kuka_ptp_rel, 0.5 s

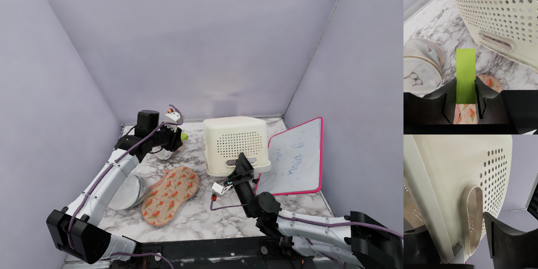R joints 59 63 18 62 39 -104, 269 -130 273, 94 29 20, -21 0 98, 55. L joints -22 87 87 -35 19 12, 383 111 264, 60 -57 -57, -68 -73 1, 26. Camera -66 15 822, 65 -1 -76, -5 -100 -3

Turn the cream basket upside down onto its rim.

R: PTP_REL {A1 -0.12, A2 -0.07, A3 0.00, A4 0.18, A5 -0.12, A6 0.15}
R: GRIP(51.5)
L: PTP_REL {A1 0.11, A2 0.04, A3 0.09, A4 -0.29, A5 0.24, A6 0.19}
L: GRIP(0.0)
